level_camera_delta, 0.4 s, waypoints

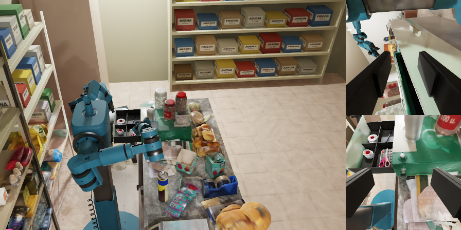R -175 1296 1677, -10 67 73, 100 6 8, 72. L -470 1408 2048, 40 23 -89, 2 97 26, 34. Camera 1530, 0 58 81, 100 0 0

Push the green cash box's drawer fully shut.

R500500500500501501501 L507500501501499500499
